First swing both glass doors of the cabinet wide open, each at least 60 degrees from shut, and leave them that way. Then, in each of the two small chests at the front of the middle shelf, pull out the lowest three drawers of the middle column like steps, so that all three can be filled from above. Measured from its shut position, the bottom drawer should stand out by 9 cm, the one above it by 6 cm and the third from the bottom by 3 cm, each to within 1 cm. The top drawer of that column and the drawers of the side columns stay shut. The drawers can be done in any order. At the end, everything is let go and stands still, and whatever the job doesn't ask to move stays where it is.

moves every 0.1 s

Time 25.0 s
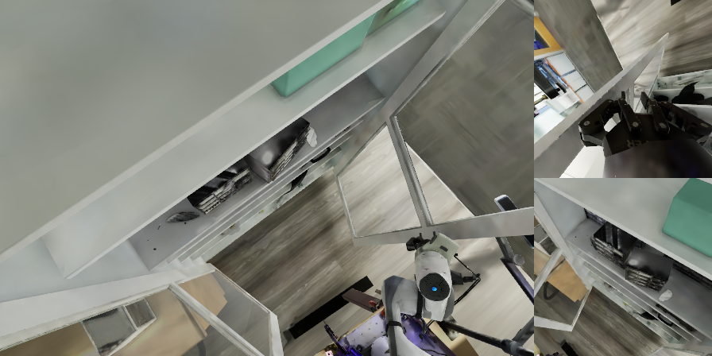C576 R647771264543580543414550494039e584682134

R510501512501496500500
R510501512501496500500
R509501511501496500500
R506501511500495500500
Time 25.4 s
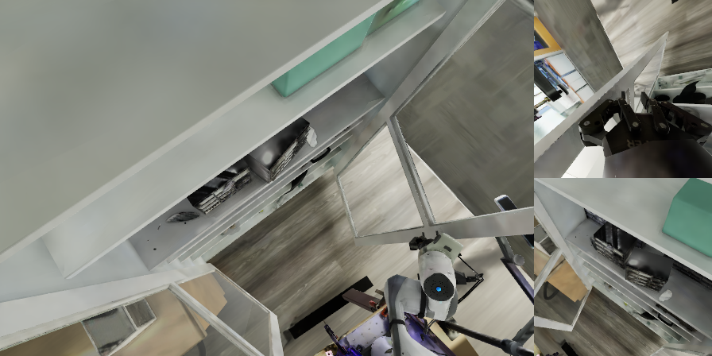C576 R649771265543579543413550495039e585681135

R504501511500495500500
R502501511500495500500
R501500511500496500500
R501500510500496499500
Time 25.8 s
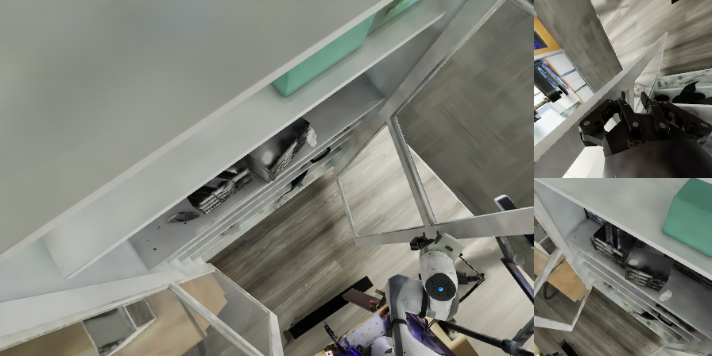C576 R650771265542580543413549494039e586680136

R501499510500496499500
R501500510500497500500
R500500508
R499500507
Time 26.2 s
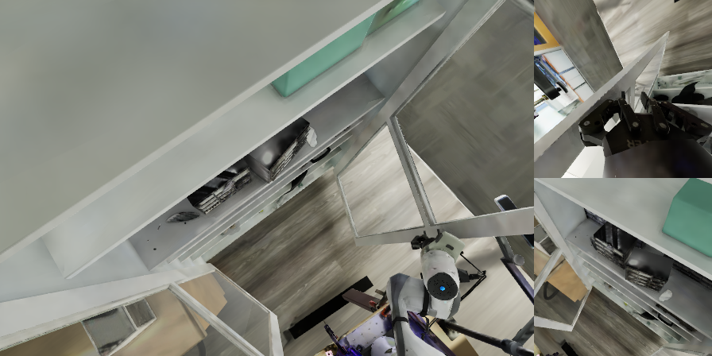C576 R651771267542579544414550492039e587680137

R498500505
R498500502
hold
hold
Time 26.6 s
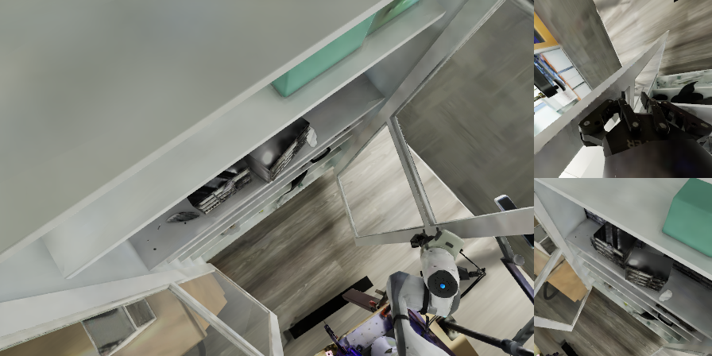C576 R650772268541580545414549491039e588679138

R500499498
R500499498
R500499498
R500499498
R500499498
R500499498
R500499498
R500499498
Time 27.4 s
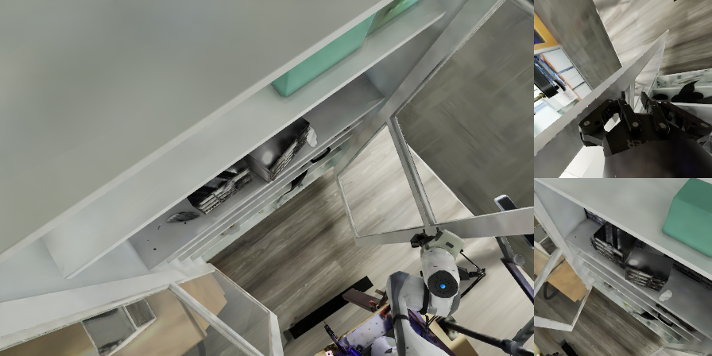C576 R650771268541579545413549492039e587679138

R500500498
R500501498
R499502498
R499502498
R499502498
hold
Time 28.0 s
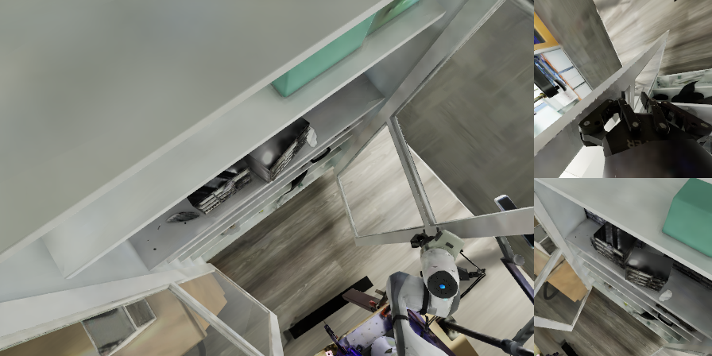C576 R650771268541579545414550492039e587679138

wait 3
R498499501501500501500e501500499
R495498504503502503500e503499499
R489495508505504507500e506497499
R483492514509508513500e511495500
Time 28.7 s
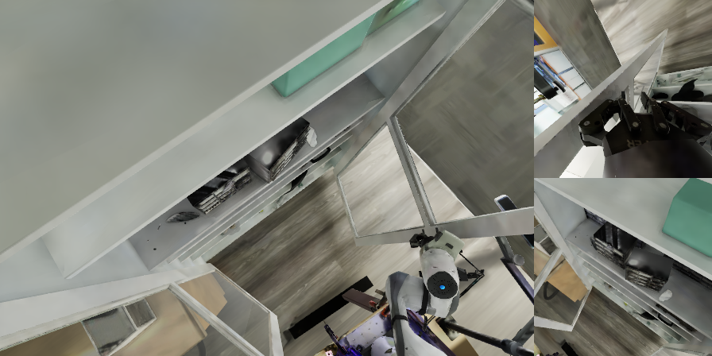C576 R649771268540580545412547495039e587679138

R476488522512512519500e517492501
R470484528514515525500e523489503
R464483534515518531500e529487507
R460483538516521537500e535484512
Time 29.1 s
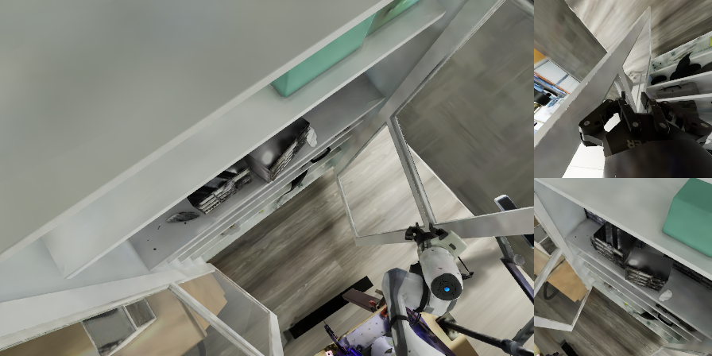C576 R641767273532580551405530511039e589679136

R456483541515525542500e539483516
R453484543513527547500e542483521
R450484544511530551500e544484525
R449485545508532555500e544485530
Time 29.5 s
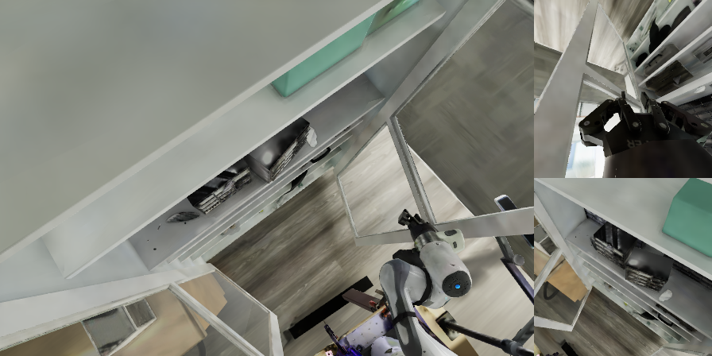C576 R625759284509579560411479540039e598675138

R447486546505534558500e544486535
R447488547501535561500e542489539
R446490547497536564500e540491544
R447493548493537565500e536494549
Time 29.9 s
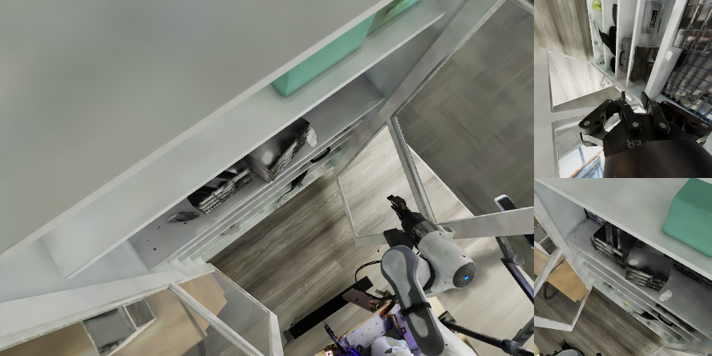C576 R607753294483574565457435562039e608672144

R448496548489538566500e532497553
R448500548485538566500e528500556
R448505548481538565500e523503558
R449509547477537565500e517506560
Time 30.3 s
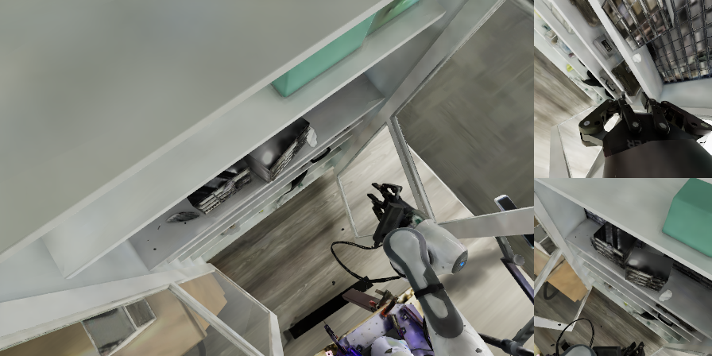C576 R591750303464564568520434573039e614671153

R449513546474536563500e511509561
R451517545472535562500e505512561
R451521544470534560500e500515560
R452524542469533557500e495517559
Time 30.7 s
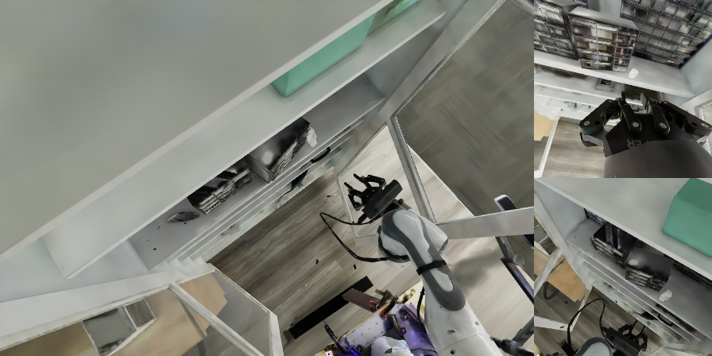C576 R573750311448552568572484567039e616673165

R453528541468532555500e489520557
R454531538468530551500e484521554
R456533535468528548500e480523550
R458534533469526545500e478524546
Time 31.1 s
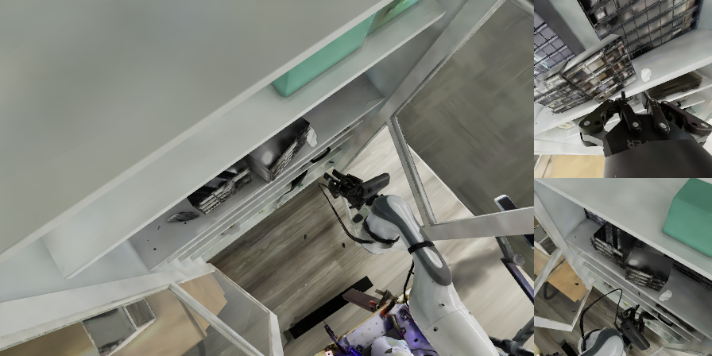C576 R554754318441541570578551536039e612677177

R461535530470524542500e476524542
R463535528472522538500e475525538
R467535525474520534500e474524534
R470535522476518530500e474524531
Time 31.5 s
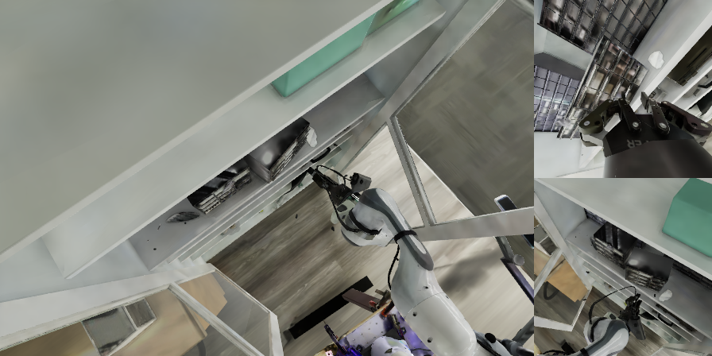C576 R541758322439535572557582509039e607681184

R474534520479516525500e476523527
R479532518481513521500e478521524
R485531516484511517500e480519521
R491529515487509512500e483517518
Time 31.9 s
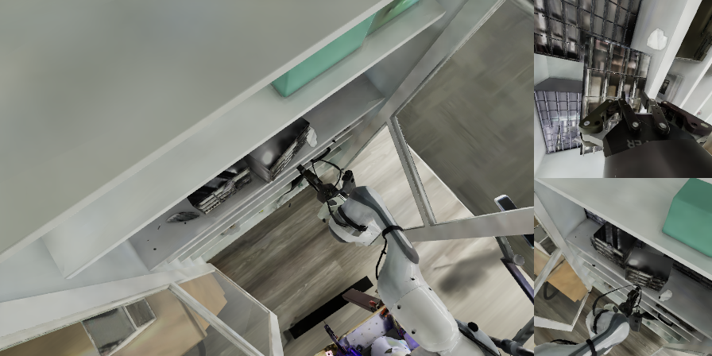C576 R530761324439531573532594486039e602685188

R498527513490507507500e486514515
R503525512493505503500e490512513
R507524511495504501500
R509523510496503499500
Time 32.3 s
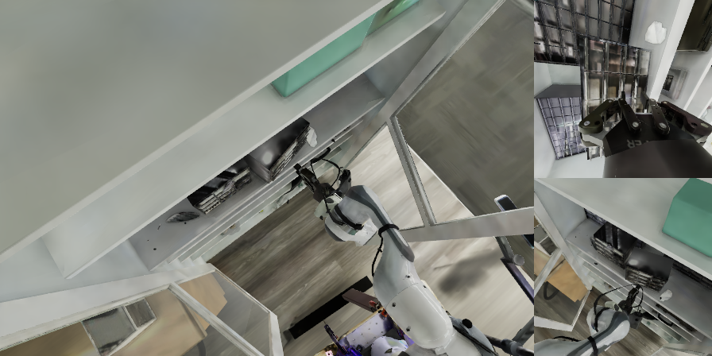C576 R528762325439530574525595482039e600687190

R510523509496503498500
R509524509496502498500
R507522507496502498500
R504516505497501498500
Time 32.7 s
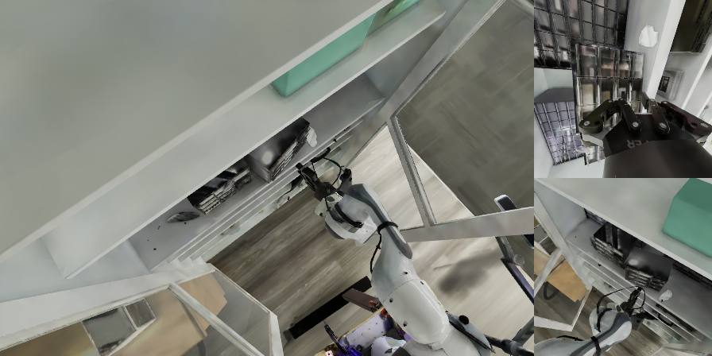C576 R530767327441532574525595479039e599688191

R501509502
R500502500
R501498499
R501496498
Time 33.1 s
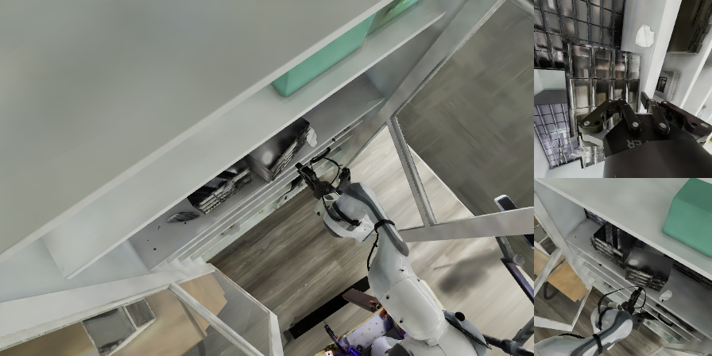C576 R530768328442534574526594478039e598689193

R502497498
R501498497
R501499497
R501499497
R501499497
R501499497
R501499497
R501499497
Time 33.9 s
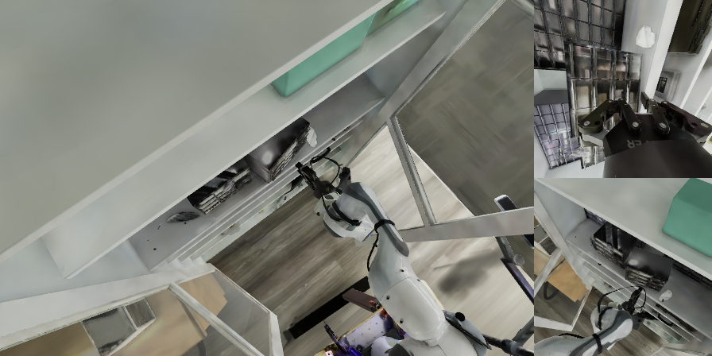C576 R530768328442534574526594478039e598689193

R501500497
R501500497
R501501498
hold
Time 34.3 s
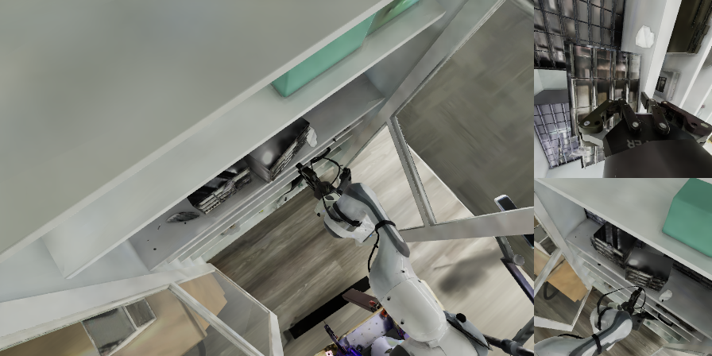C576 R530768327442534574527594477039e598689192

hold
hold
hold
hold
R493502505501500500480
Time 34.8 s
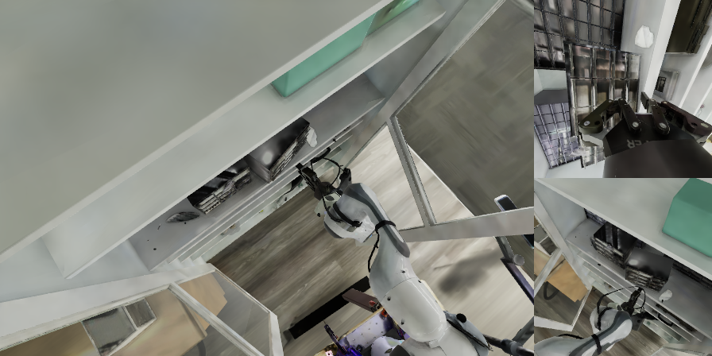C576 R531768327442534574527594477039e598689192

R487505510501500500480
R487505510501500500483
R484508514501500500493
R483510517
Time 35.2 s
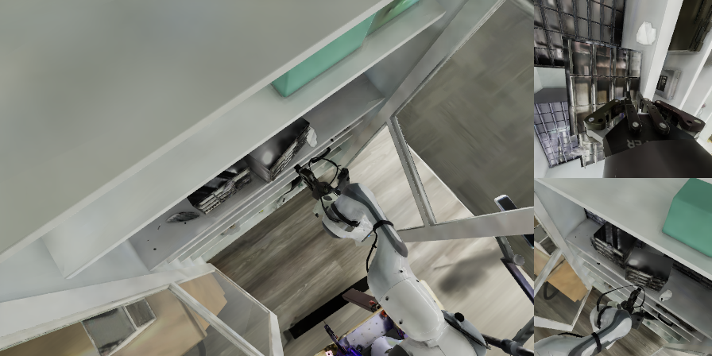C576 R528768327441534573527594478019e598689193

R483511518
R485510517
R487509517
R488507517
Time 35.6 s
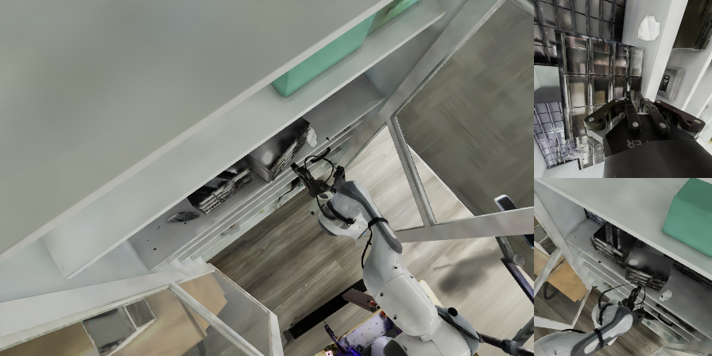C576 R525770329440534573527594479019e596692195

R488505517
R488505516
R488506516
R490506514
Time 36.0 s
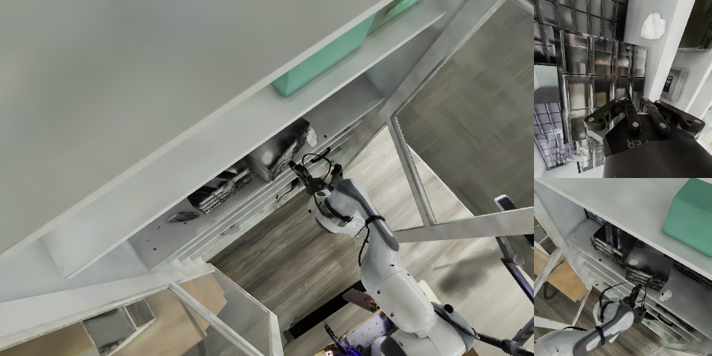C576 R523769331440533573527594479019e595693196

R492507512
R494507511
R495506510
R495506509
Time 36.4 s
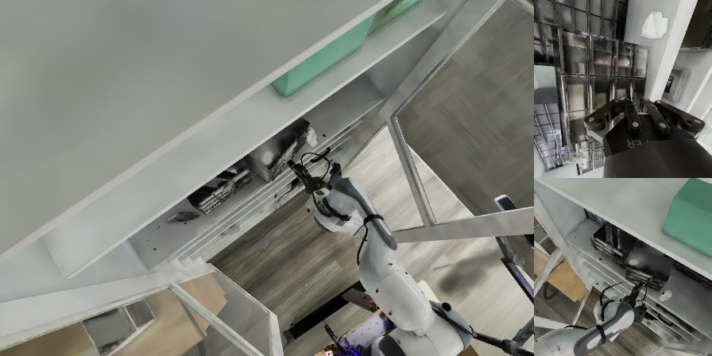C576 R522770332441533573527594479019e594694197

R495506508
R495505507
R497504506
R498502504
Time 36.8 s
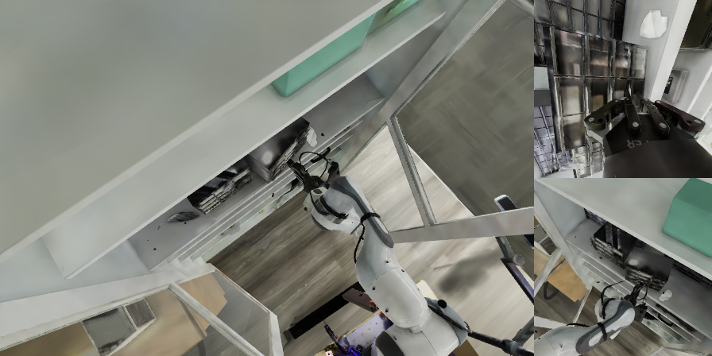C576 R522772333442534574527594478019e593696198

R499499503
R498498502
R499497501
R499497501
R499497501500501501480
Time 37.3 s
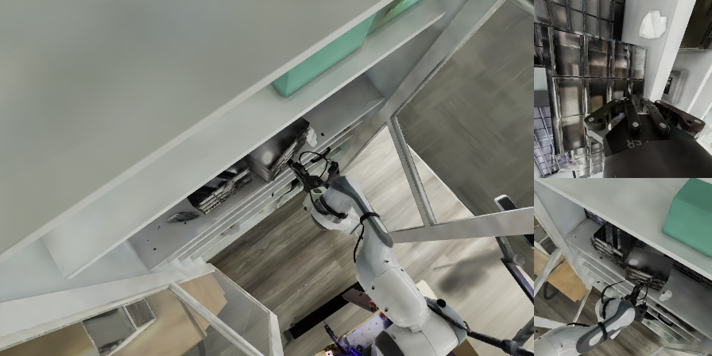C576 R522772334442534574527594478018e593696199

R499497501500500501480
R499499501501500500483
R500503499500500500492
R500503499500500500492
R500503499500500500492
R500502499
R500502499
R500502499
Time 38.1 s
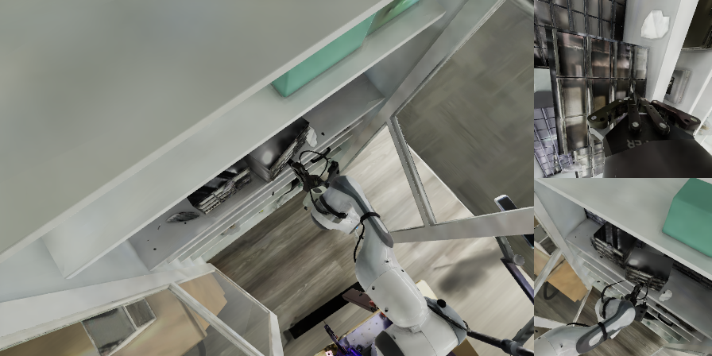C576 R521771334442534574526594478008e593696198

R500502499
R510502491
R520502483
R529502475
R537502469
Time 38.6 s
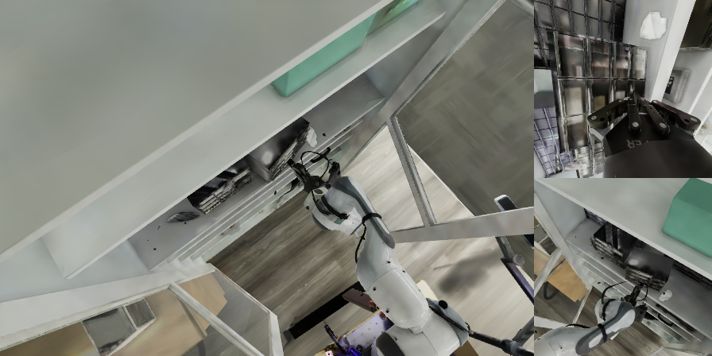C576 R523771333442533574525594478008e594695197

R540502466
R540502466
R535502470
R532502473
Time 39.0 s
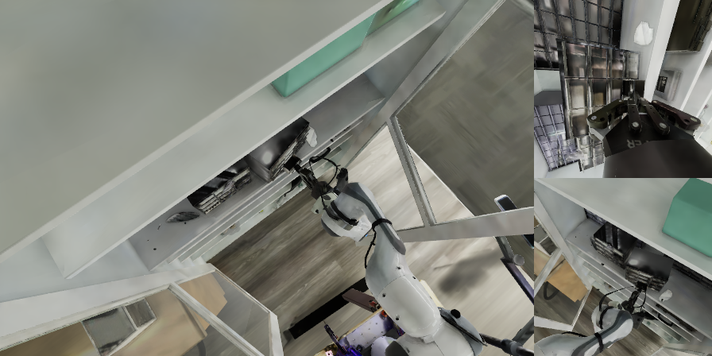C576 R528771328442533574525594477008e597691194

R528502476
R526501477
R525501479
R524501479
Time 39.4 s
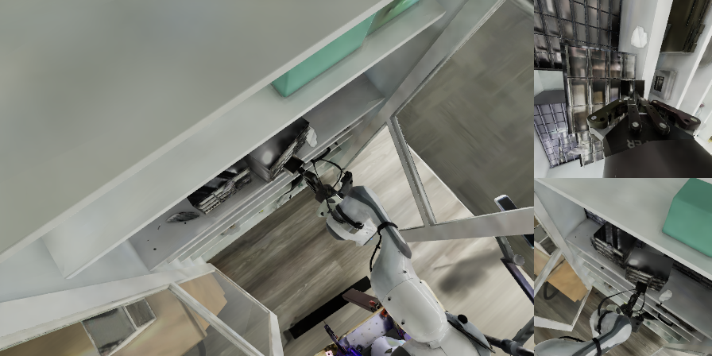C576 R532771325442533574525594477008e599688191

R523501480
R523501480
R520501482
R518501484
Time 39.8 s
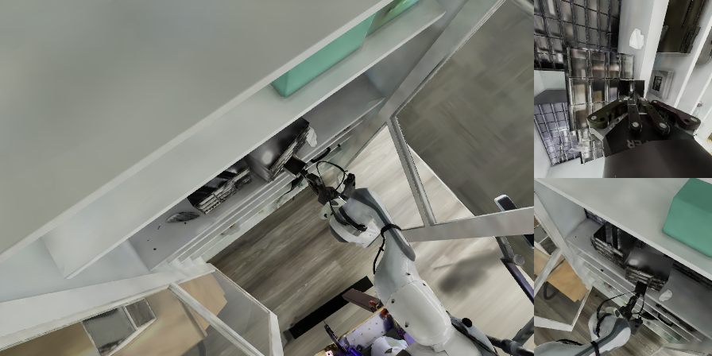C576 R534771324442533574525594477008e600687190

R516501486
R515501487
R514501487
R513501488
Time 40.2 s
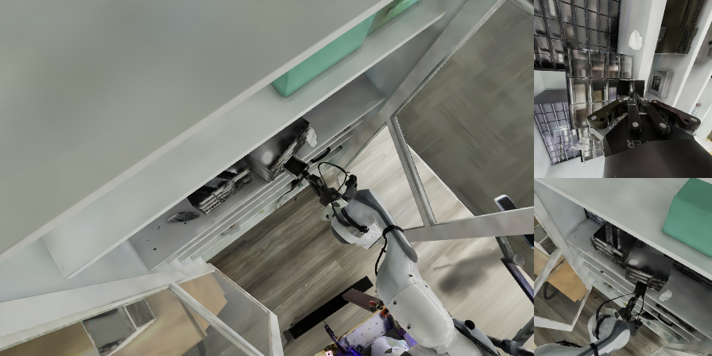C576 R536771322442534574525594477008e601685189

R511501490
R507501493
R503501496
hold
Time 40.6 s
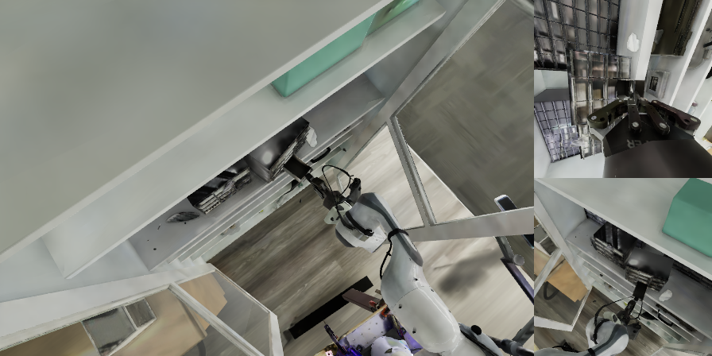C576 R539771320442534574526594478008e603684187

R497501501
R497501502
R496501502
R497501502
R497501502
R497501502
R497501502
R497501502
R497501502
R497501502
R497501502
R497501502
R497501502
R497501501
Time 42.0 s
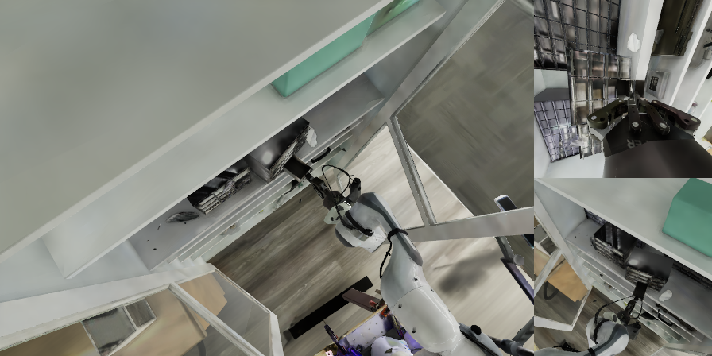C576 R539771320442534574526594478008e603684187

R498501500
hold
hold
hold
hold
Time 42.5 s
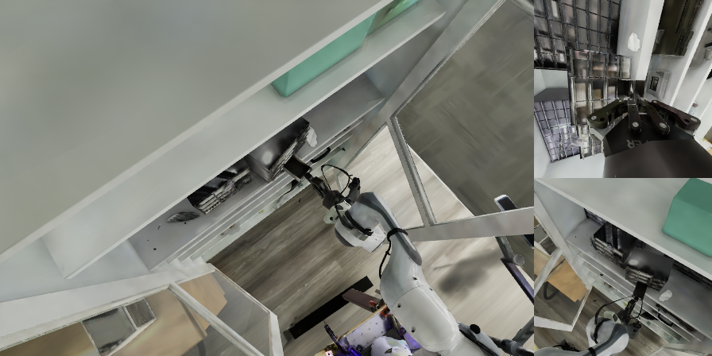C576 R538771320442533574526594478008e602684187

R500501499500500500522
R500501499500500500522
R500501499500500500521
R502500500500500500512
